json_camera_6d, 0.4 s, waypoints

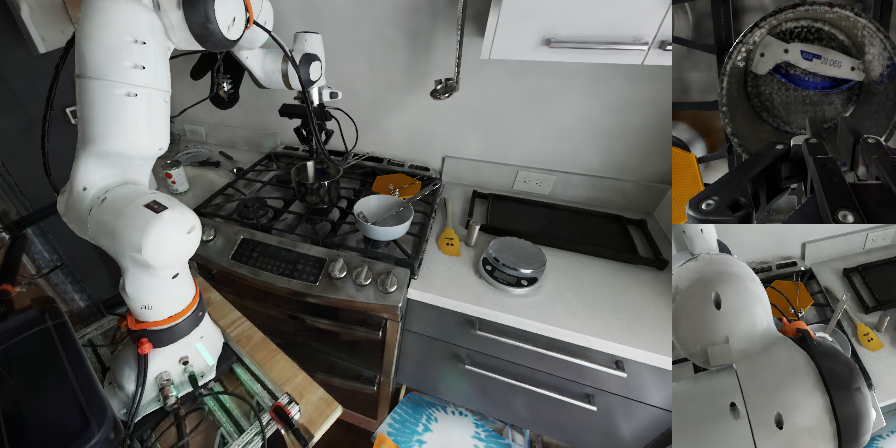R -69 -230 1078, 2 81 58, -92 -21 33, 19. Camera 656, -2 -81 -59
{"arm": {"position": [-0.069, -0.230, 1.078], "rotation": [-0.385, 0.544, -0.745, -0.923, -0.207, 0.326], "gripper": 0.019}}

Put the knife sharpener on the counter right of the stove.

{"arm": {"position": [-0.067, -0.214, 1.087], "rotation": [-0.055, 0.603, -0.796, -0.996, 0.019, 0.083], "gripper": 0.019}}
